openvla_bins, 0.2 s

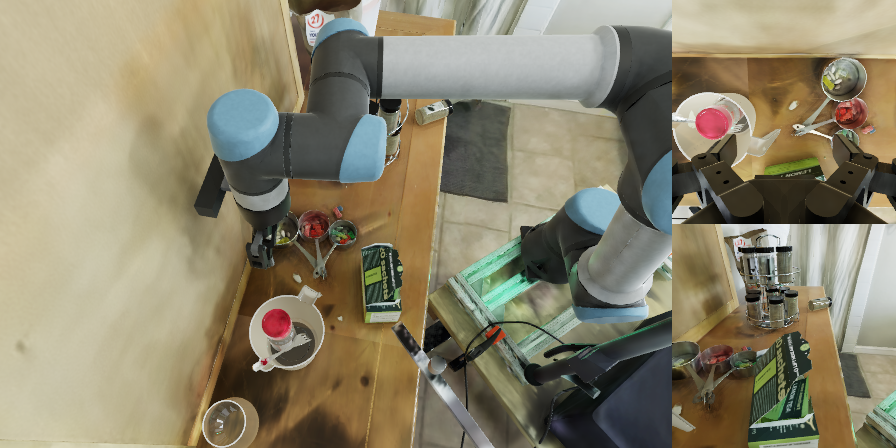R -102 22 714, 0 46 89, 19 -87 45, 85. Camera 891, 0 -46 -89

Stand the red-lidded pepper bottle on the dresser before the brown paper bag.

122 167 120 128 128 128 255
